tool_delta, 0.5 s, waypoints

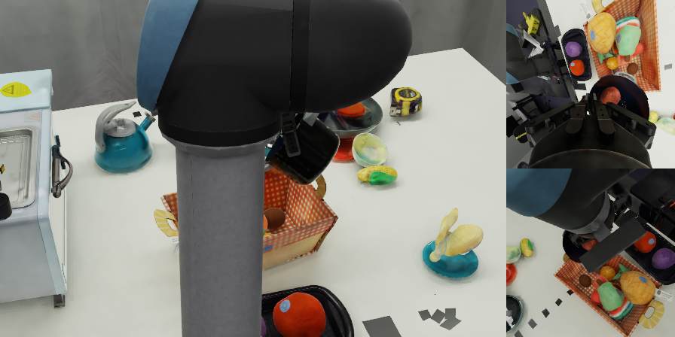R 62 665 929, 25 87 -42, -4 44 89, 8. Camera 915, 0 61 79, 100 0 0

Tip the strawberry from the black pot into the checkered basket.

R533475518502486528492
